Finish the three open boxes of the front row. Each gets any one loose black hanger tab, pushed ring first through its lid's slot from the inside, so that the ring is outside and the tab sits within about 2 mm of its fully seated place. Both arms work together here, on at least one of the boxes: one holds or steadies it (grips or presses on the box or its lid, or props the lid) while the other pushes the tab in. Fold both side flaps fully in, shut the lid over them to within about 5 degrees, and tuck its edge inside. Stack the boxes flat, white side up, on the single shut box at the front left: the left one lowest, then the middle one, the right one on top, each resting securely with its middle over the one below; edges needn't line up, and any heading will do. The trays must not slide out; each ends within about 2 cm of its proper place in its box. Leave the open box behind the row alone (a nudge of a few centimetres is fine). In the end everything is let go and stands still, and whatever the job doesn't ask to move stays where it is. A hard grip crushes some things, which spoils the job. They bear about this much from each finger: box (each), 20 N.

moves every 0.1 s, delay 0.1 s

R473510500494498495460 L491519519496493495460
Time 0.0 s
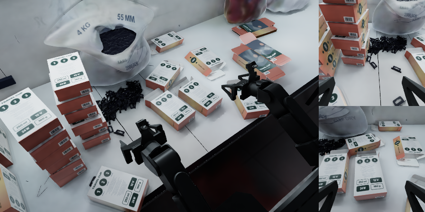C549 R571653414446537576582502558099e644665328 L476651349445535576581501559099e534665253

R444520499489495489460 L483538540493487491460
R421520498487492490460 L485550561493487486462
R421523496486492490472 L488555561491488486482
R427529497485493488487 L485558556490487486500e485488566
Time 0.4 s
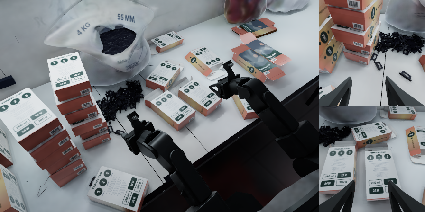C549 R549660415449557565578499562039e628664338 L466665364434548557565498576045e533664272

R427530496485493487500e445483538 L485559555489487486500e477480566
R427529497486493487500e447477540 L487557551489491490500
R430530499487492487500 L491558545491493490500
R442536504489495490500 L495561529493496491500
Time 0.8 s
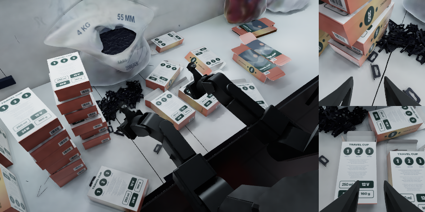C549 R522669417456575549573499568036e608657352 L457683383432561540549498587045e526657295

R453539508492496493500 L494559518494499493500
R473538509494497494500e480477527 L496547508495500496500e478483516
R485533508495499495500e489480524 L498537504496501497500e480486512
R496519506500498495500 L495517500496502501500
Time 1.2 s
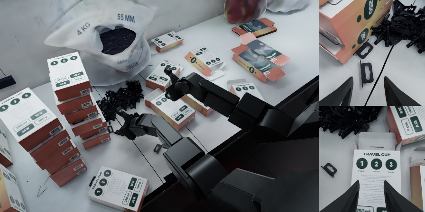C549 R506680420457580541571502571036e595648361 L455700389434565537548499588045e521651305

R505511505500500496500 L497507499
R505505503
R504504501
R504504501
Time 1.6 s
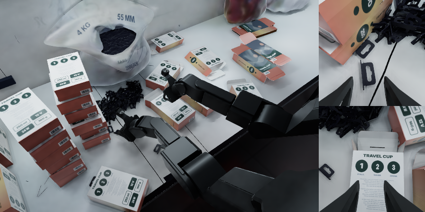C549 R506682421458581540571501570036e594646363 L455702388434566536548500588045e519650306

R503504501
R503503502
R503503501
R501502501
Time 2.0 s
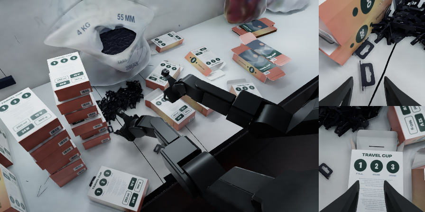C549 R507682422459582541571500570036e594646363 L455702389434566536548500588045e518649306

R500500501
hold
hold
hold
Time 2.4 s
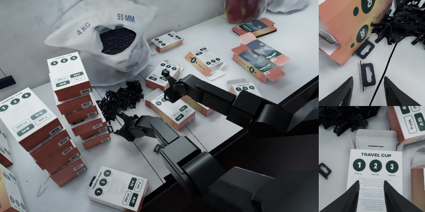C549 R507683422460582541571500570036e595646363 L454702389434566536548500588045e518649306

hold
R505518501500501500514 L500501500
R509536502500502500514 L499502500
R516546496498501498508 L499503500
R520547488496501498500 L498503500
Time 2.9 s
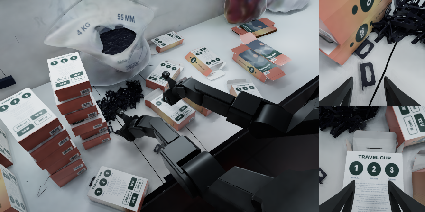C549 R509690423459580543572499570049e595647363 L454702389435567536548500588045e518649307

R519542486497501499500 L498503500
R518542486497501498500e513508497 L499503500
R524552481495501496500e515509496 L499502500
R530562478495499492500 L499502500e492497500
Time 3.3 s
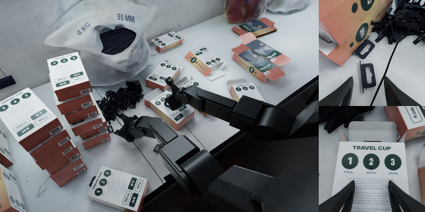C549 R509694423454575547572500570049e598648362 L454703389435567536548500588045e517648307

R534560474492501492500 L498502500e491496500
R538558470490501490500 L496500500498502503500
R546557461490501490500 L499501501
R551555455490501490500 L500502502
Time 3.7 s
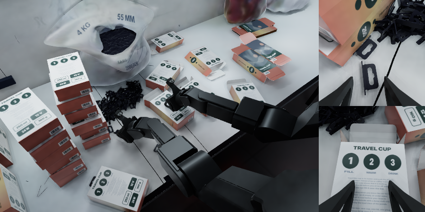C549 R510693421452573548571501570049e602651361 L453704388435567535547499588045e515647307

R552553452490501490500e541526474 L500503501
R551551453490501489500e540522477 L500503501
R550549454491500490500 L500502500
R548547455491501491500 L500502501
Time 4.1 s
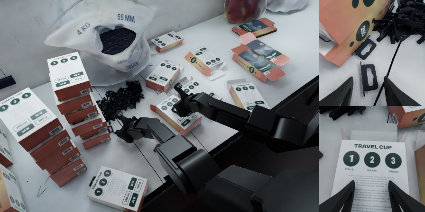C549 R519693412452574548572501570049e611656355 L453705389435567535548500588045e514647308

R540547463491501490500 L499502501
R532548472491500490500 L499502501
R524539480492500490500 L498502500
R520530484492501490500 L498503499
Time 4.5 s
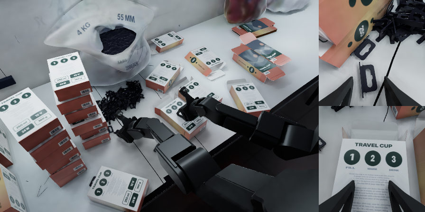C549 R523693408453574547572501570049e615659352 L453706389435567536548500588045e513646309

R513518489493501491500 L499503499
R506506495494500493500e499496510 L499503500e493495502
R501491499495500495500e497494513 L499503500e492494502
R497476504498499497500 L497501500498502503500
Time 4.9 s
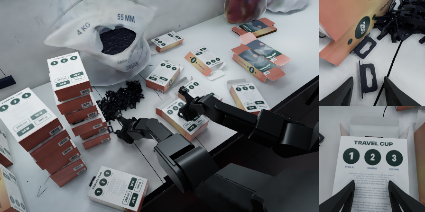C549 R525693406460582541572500570049e614657355 L452707389435567536547499588045e512645309

R485473517 L499503500
R474474529502500503500 L501503501
R475483529 L502503501
R480496518 L502503500
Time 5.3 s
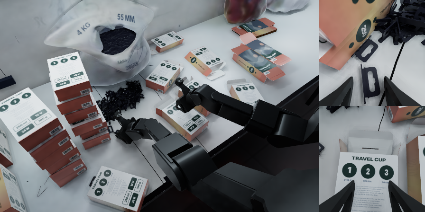C549 R520684417460581544572498569049e610653362 L451708389434567536547500588045e510643310

R487503503 L502503500
R492503496 L502503500
R494498496 L502503500
R493497496 L502503499
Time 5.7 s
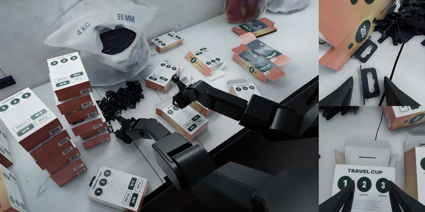C549 R518687418462582542572498569049e607650364 L451708390434567536548500588045e510643310

R493497495 L503503499
R494497496 L502502499
R496498498e499498503 L502502500
R499498500
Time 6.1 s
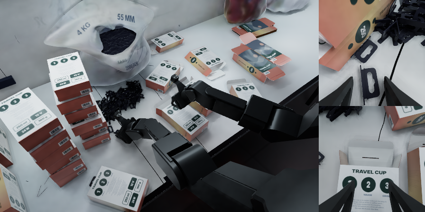C549 R516686416460582540572502569049e606650364 L451708390434566536548500588045e510643310

R501498503 L502502500
L502502499
L502502499
hold
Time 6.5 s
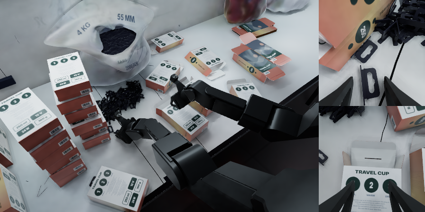C549 R516686416459582540572502570049e606650364 L451708390434566536548500588045e510643310

R502500502
R502500502
R502500502
hold
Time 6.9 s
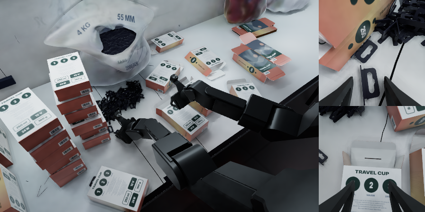C549 R516686416460582541572501569049e606650364 L451708390434566536548500588045e510643310

hold
hold
hold
R490511513501502500486 L502501500500500500476
R480522525501504500486 L503501500500500500476
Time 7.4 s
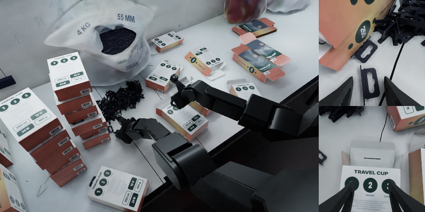C549 R515686420459580544573499569043e603648366 L451708389434566535547500588033e510643310

R481533518497505498493 L502501501500500500488
R484538504495504498500 L504501501e502502499
R496543491495501498500 L503500500
R509546484495501497500 L502499501
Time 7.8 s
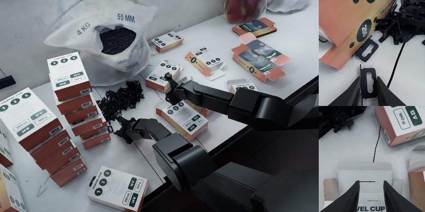C549 R510696428462580547576498565035e596642369 L451708389434567535547500588024e511643310

R510530482495501498500
R512526476493500497500
R523525464491500495500
R532524454491500494500e533527483
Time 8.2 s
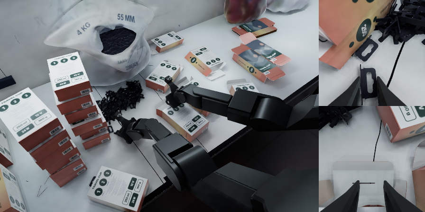C549 R511697425462581544576500565035e598644368 L451708389434567535547500588024e511643310

R537522454493500495500e540529481
R539521456494498494500
R539521455495500495500
R538521455496500496500
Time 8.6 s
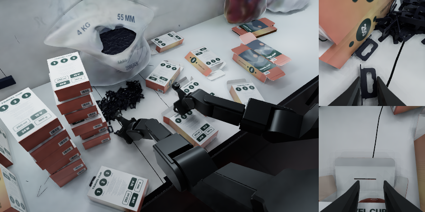C549 R522696412464584542576500565035e610652362 L452708389434567535547500588024e511644310

R538520455496499497500
R539520455496499497500
R534520461496499496500
R527519468496499496500 Le495498499
